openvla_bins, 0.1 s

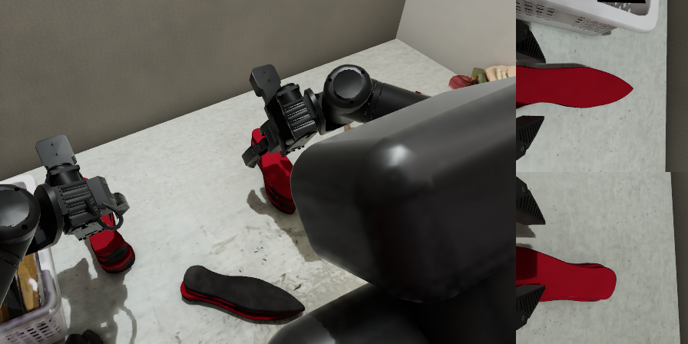R 20 -35 941, -22 30 93, 89 -33 31, 73. L -321 95 814, -24 31 92, 86 -37 35, 65. Camera 766, 0 -68 -73

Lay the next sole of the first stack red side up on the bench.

129 120 135 128 133 133 170 128 128 128 128 128 128 155
